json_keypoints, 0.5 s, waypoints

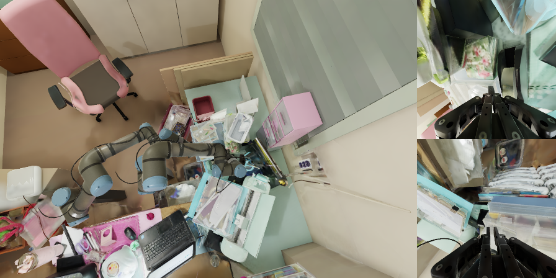R 72 640 139, 50 48 -72, -86 34 -38, 12. L 152 819 129, -53 0 -85, 80 -32 -50, 0. Camera 366 594 1547, -25 11 -96, 39 92 1
{"right": {"points": [11.8, 583.4, 225.3, 86.0, 635.0, 144.7, 58.1, 645.9, 132.5]}, "left": {"points": [215.9, 818.9, 230.2, 160.3, 815.3, 123.4, 143.8, 821.8, 133.7]}}

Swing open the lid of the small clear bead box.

{"right": {"points": [16.0, 586.4, 259.2, 90.0, 637.8, 178.4, 62.8, 648.6, 166.5]}, "left": {"points": [214.4, 818.1, 228.9, 158.3, 813.6, 122.4, 142.2, 820.1, 132.5]}}
